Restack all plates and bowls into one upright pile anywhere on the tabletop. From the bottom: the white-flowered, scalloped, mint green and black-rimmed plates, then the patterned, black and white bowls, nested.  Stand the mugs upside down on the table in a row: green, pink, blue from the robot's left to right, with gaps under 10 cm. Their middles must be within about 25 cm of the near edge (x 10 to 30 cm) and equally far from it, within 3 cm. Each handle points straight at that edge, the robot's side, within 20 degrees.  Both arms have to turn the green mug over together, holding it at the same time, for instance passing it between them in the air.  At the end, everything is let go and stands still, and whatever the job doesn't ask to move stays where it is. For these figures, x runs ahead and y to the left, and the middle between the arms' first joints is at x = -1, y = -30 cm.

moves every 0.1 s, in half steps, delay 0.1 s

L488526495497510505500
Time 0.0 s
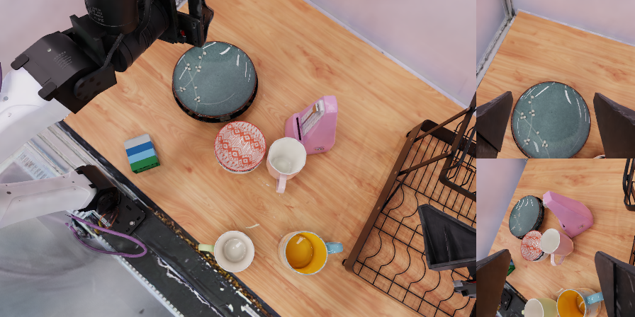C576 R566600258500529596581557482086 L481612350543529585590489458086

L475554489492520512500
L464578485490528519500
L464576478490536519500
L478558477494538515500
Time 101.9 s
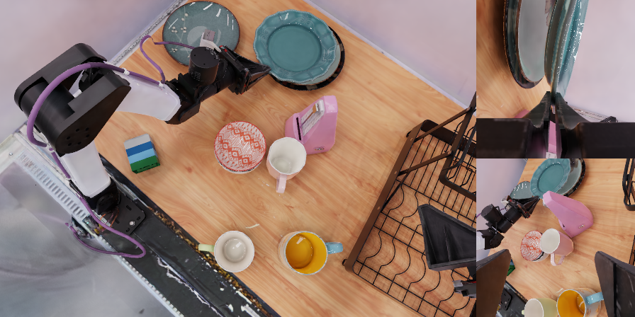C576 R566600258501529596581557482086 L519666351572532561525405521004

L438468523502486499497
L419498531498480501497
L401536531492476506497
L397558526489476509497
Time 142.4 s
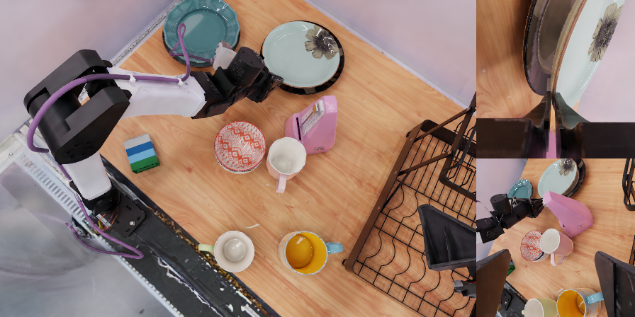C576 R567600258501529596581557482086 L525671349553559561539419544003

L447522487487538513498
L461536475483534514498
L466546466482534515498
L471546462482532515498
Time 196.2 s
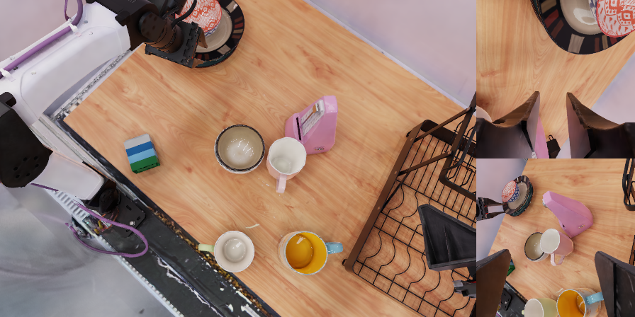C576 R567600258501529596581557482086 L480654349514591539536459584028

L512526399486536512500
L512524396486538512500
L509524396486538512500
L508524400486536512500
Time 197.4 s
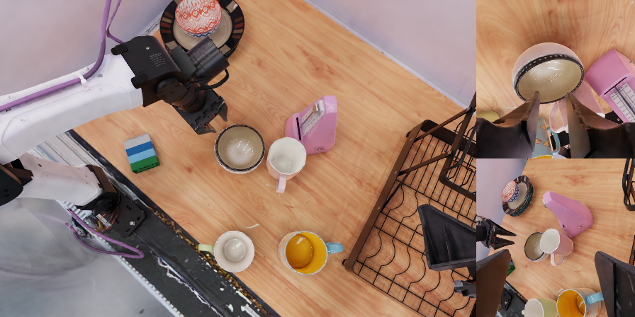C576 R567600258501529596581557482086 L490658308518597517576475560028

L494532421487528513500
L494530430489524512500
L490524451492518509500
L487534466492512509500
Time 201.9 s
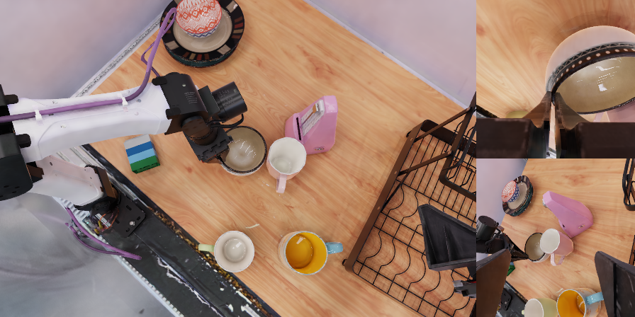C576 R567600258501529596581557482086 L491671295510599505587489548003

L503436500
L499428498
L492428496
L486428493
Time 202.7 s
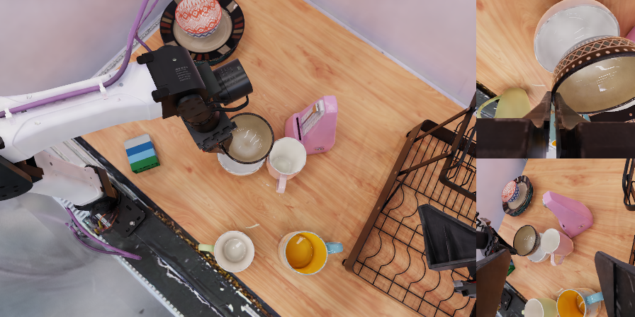C576 R567600258501529596581557482086 L493656296511599506587488548003

L489496493
L493496495
L493496498
L495496497
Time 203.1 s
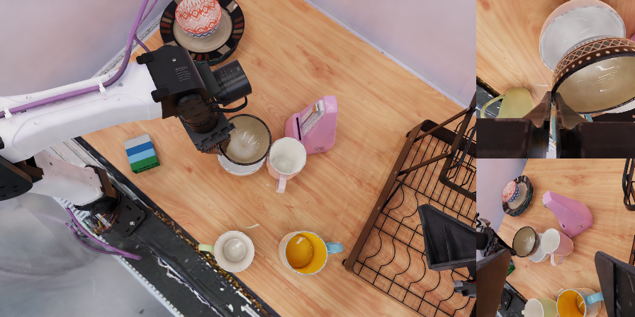C576 R567600258501529596581557482086 L492656296510599505587489548003

L496498498
L497502497
L497506497
L497506497
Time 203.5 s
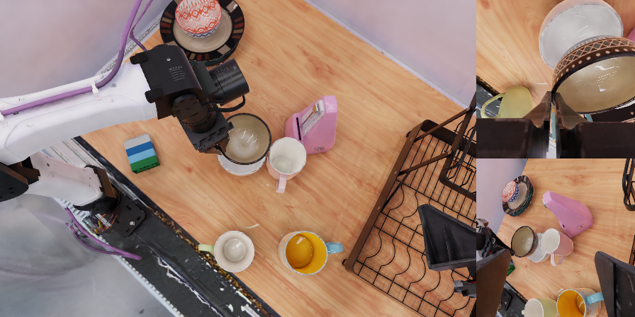C576 R567600258501529596581557482086 L492654296511599506586487549003

L499506498
L497506500
L497506500
L499506498
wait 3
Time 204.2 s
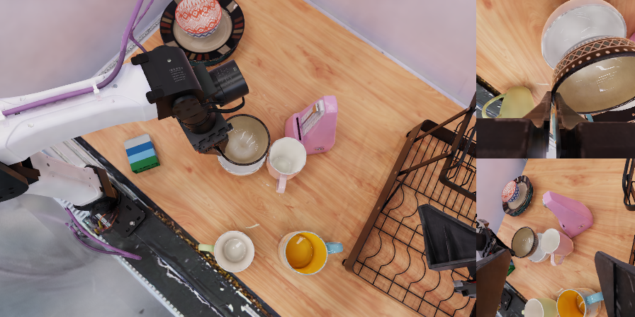C576 R567600258501529596581557482086 L491655295511599505586488549003

hold
L496496529502490499498
L489494559503480497498
L489494559503480497498
L486490574506476498498
L489486577507476496498
L488484591507472496498
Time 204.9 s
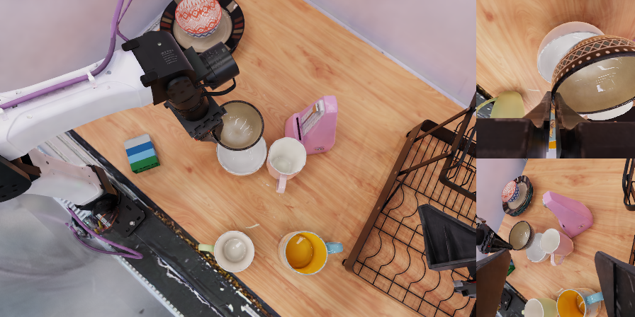C576 R567600258501529596581557482086 L488655304510599506580488559003

L489480606509468495498
L492478609512468495498
L492478606512470495498
L490478607512470495498
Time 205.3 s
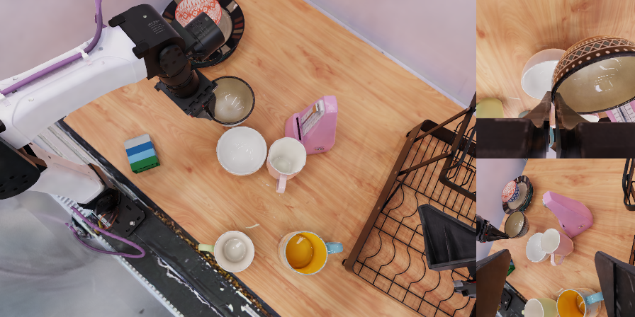C576 R567600258501529596581557482086 L484654317510599509568487572003

L490478610512468495498
L490476613512466495498
L490476613513466494498
L488476614513466494498
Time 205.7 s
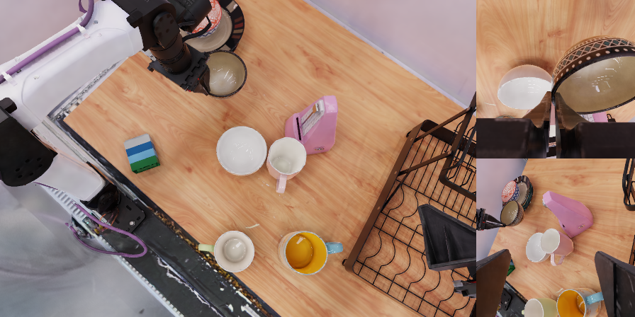C576 R567600258501529596581557482086 L482652331510599512555484582003

L487478612515466496498
L487476615515464496498
L485476617515464496498
L484476618513462497498
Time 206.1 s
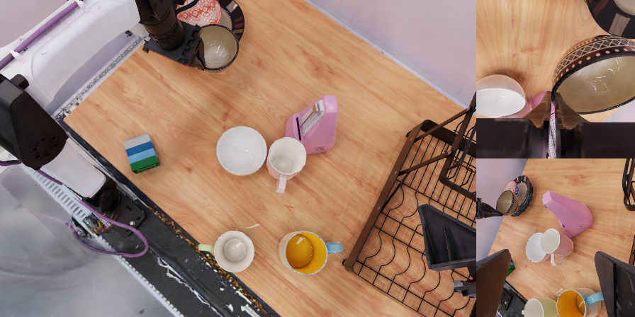C576 R567600258501529596581557482086 L479651345510598516540482590003

L481476618513462497498
L478476614514462498498
L477478610512462498498
L475494604506464501498
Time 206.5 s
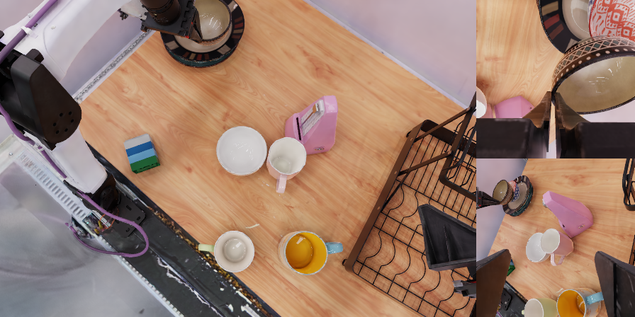C576 R567600258501529596581557482086 L477649361509597521524478595003

L476508596503468500498
L479516575500474503498
L483526548497482505498
L490524532497490505498
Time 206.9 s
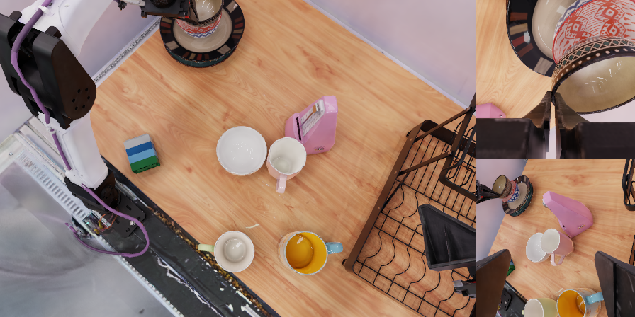C576 R567600258501529596581557482086 L475653371506598519511481598003

L494520524497494503498
L492512522
L492510522501496502498
L492508522501496502498
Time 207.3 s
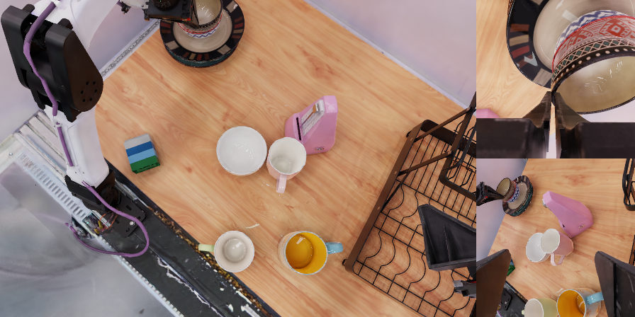C576 R567600258501529596581557482086 L474657372504599515510485598003

L497510521
L497514521500498503498
L497516521498498501498
L498514520
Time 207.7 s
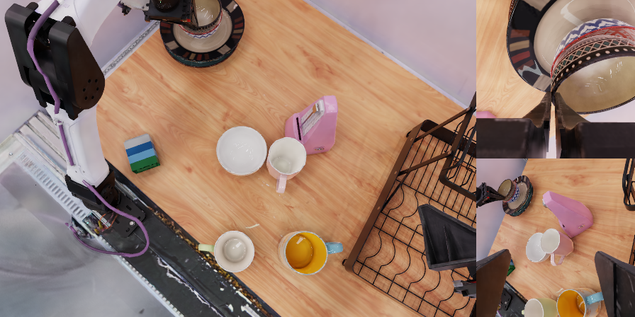C576 R567600258501529596581557482086 L474660372503599513510487599003

L497508518
L498502517
L500502516
L499502514
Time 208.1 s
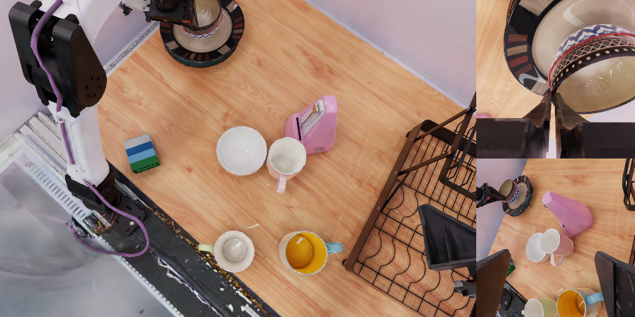C576 R567600258501529596581557482086 L474661373503599513509487599003

L499502514
L499502514
L500502513
L499500511500500500518
L499500508500500500518
L501498504500500500516
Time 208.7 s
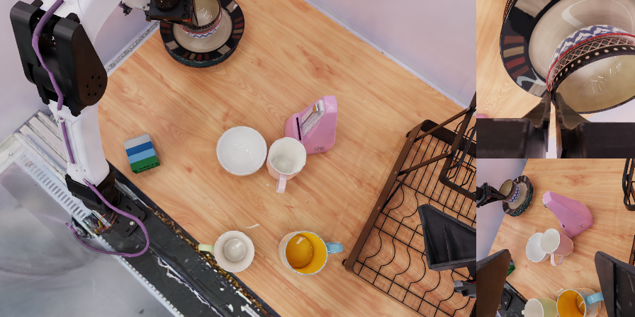C576 R567600258501529596581557482086 L474660375504599514509485599019

L496506498
L495508497
L495508497
L495508497
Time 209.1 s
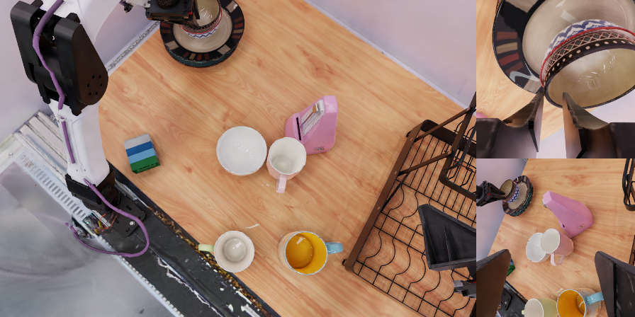C576 R567600258501529596581557482086 L474660375504599515508485599020

L496504495
L496502495
L496502495
L496502495
L496502495
L498502494
L498500494
L498500494
L499500496
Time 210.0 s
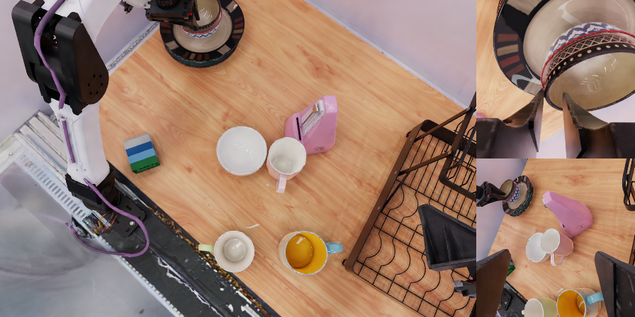C576 R567600258501529596581557482086 L474661375504599514508486599020

hold
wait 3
L499476496503500500500
L499452493506500501500
L499424490522500498500
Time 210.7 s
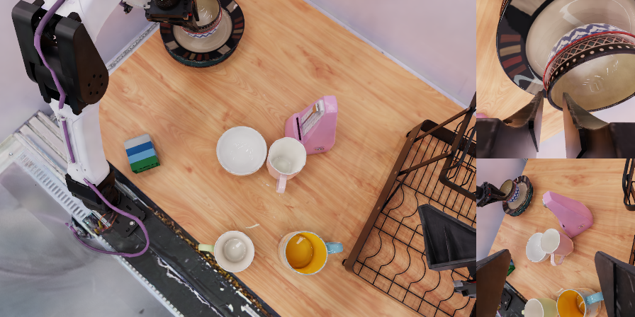C576 R567600258501529596581557482086 L474661374503599512509487599020

L502396490540502495500
L510406465542512494512
L518428443537522495512
L531460440527528495509
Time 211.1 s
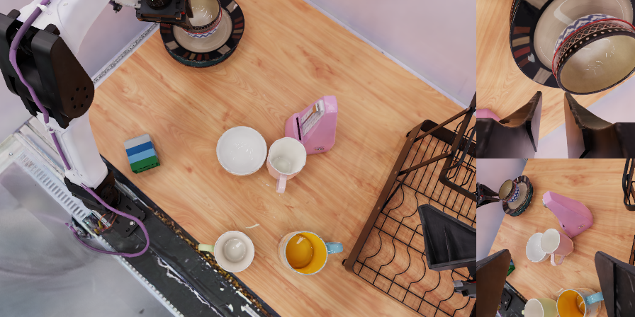C576 R567600258501529596581557482086 L472650367505597523511477597032

L537490438517532499500
L535502439513534500500
L535502432512536498500
L530492449513528497500
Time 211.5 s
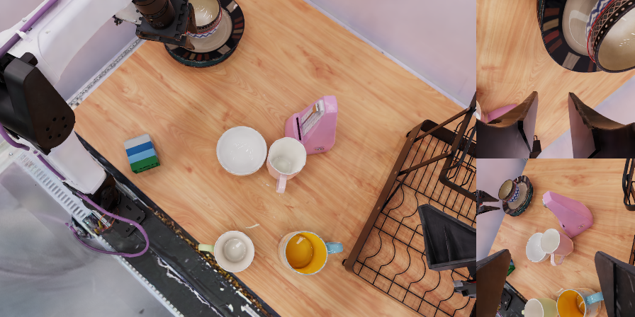C576 R567600258501529596581557482086 L475653355506597522526477594032

L532486447512528495500
L534488443510530494500
L535500426507534496500
L532498442508528494500
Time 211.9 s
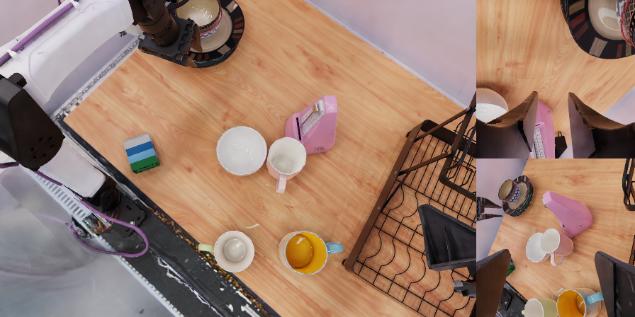C576 R567600258501529596581557482086 L476654346508597522537477590032

L532494442508530494500
L534496441508530494500
L537502422506536495500
L534498438505528493500
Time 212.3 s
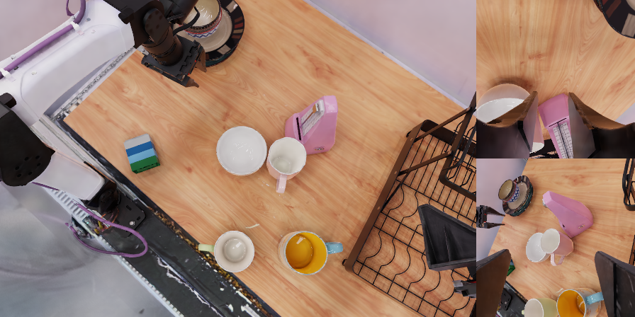C576 R567600258501529596581557482086 L479656334510598519551478583032

L534498438506528492500
L533500436506528492500
L534506419503534495500
L531500437505528493500
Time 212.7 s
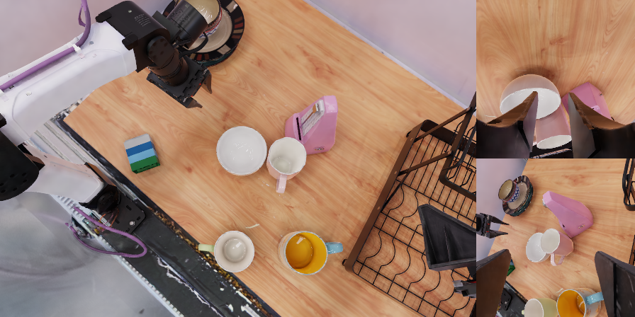C576 R567600258501529596581557482086 L482658322512598517563480575032

L531500440504528492500
L530504433502528493500
L535508416502534493500
L533502433502528493500
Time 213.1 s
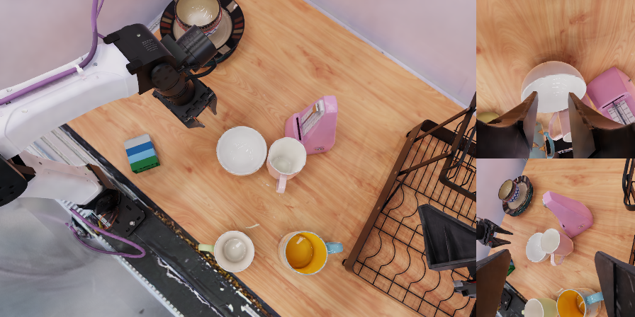C576 R567600258501529596581557482086 L484659313513598514571481567032

L531504437504526492500
L529506442502524493500
L529510434502524493500
L528508440502522493500
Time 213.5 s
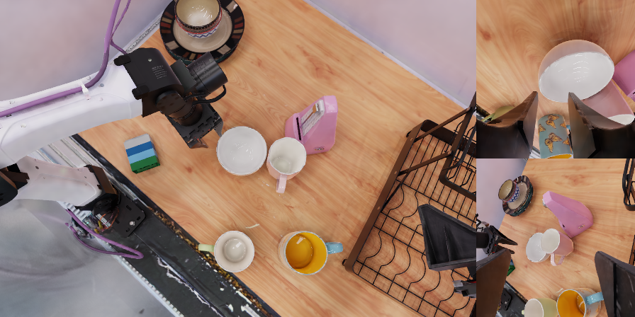C576 R567600258501529596581557482086 L487662301514598511582483555032

L526502463502514490500
L522508479502508490500
L521512491502504490500
L519516492502502490500
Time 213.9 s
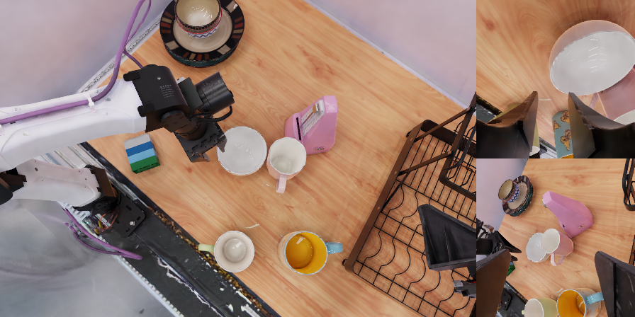C576 R567600258501529596581557482086 L487665296514599509585483550032

L522514492502502490500
L522512492502502490500
L523512494502502490500
L522514495502502490500
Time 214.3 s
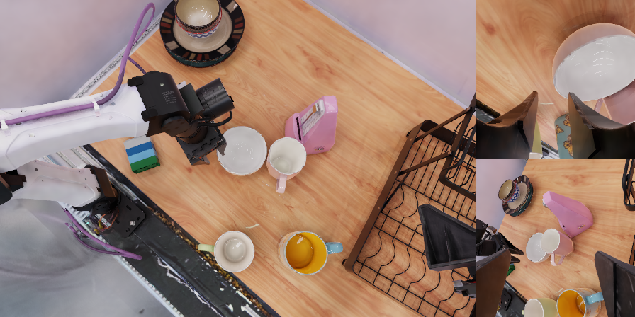C576 R567600258501529596581557482086 L487668296514599509585483549032

L520514493502502490500
L522508495502502490500
L522502495502502490500
L522496498502502490500
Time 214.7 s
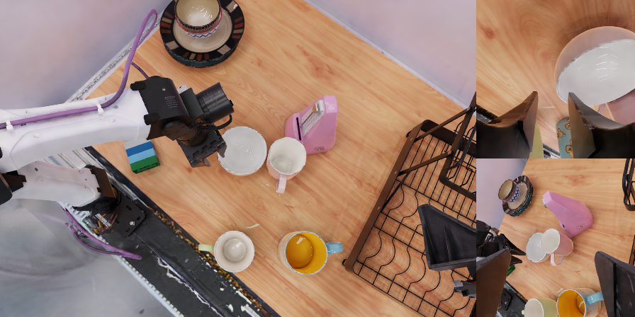C576 R567600258501529596581557482086 L488670295515598510586482549032

L520496496501500492500
L517496496502500493500
L516496494501500494500
L515498496501500494500
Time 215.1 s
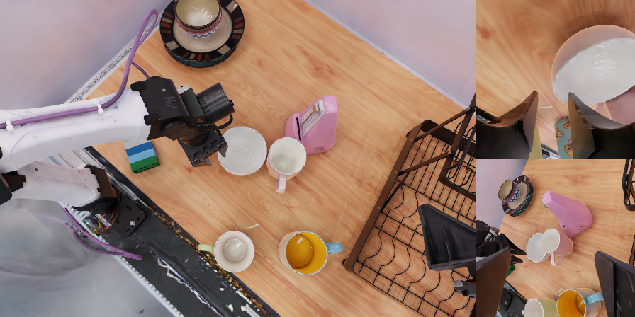C576 R567600258501529596581557482086 L489669295516598510586481548032

L512498498
L507498499
hold
hold
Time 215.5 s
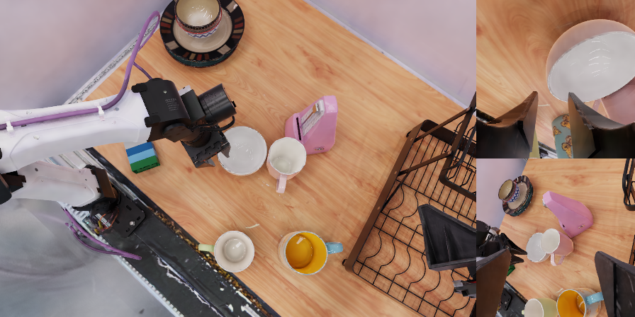C576 R567600258501529596581557482086 L490669295518598510585479548032

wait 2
L500516497497500505500
L505530493493502511500
L505542493490502516500
L506546498490500519500
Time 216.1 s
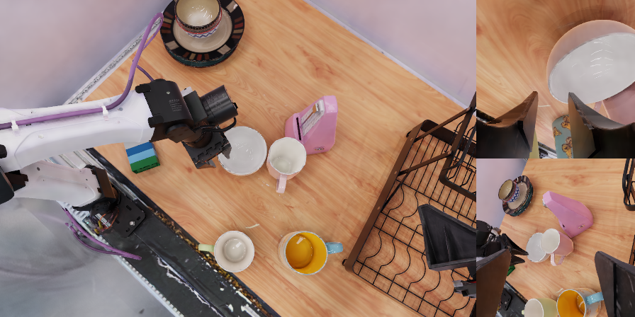C576 R567600258501529596581557482086 L490673294514599508586484548032

L507528502493500511500
L509508505
L512492505
L511490507
